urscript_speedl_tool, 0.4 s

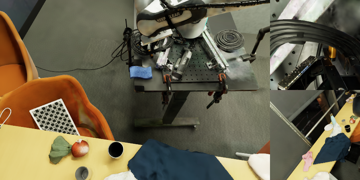R 70 717 603, 12 99 -7, -93 9 -37, 26. Camera 899, -1 89 46, 100 1 0

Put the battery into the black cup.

speedl(in_tool([0.000, 0.001, 0.000, 0.00, -0.01, 0.00]), a=5)
rq_move(254)
